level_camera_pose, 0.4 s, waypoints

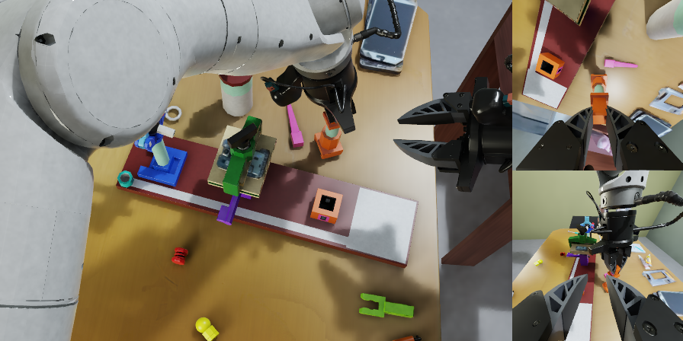R 195 630 331, -84 48 27, 28 -6 96, 30. L 124 713 414, 26 96 6, -28 1 96, 20. Camera 834, 0 91 41, 100 0 0
R549657333416548527528494596030 L531678354526596506472501596020

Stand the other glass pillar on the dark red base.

R538662328419525552541460582039 L527666349542589515448510585000
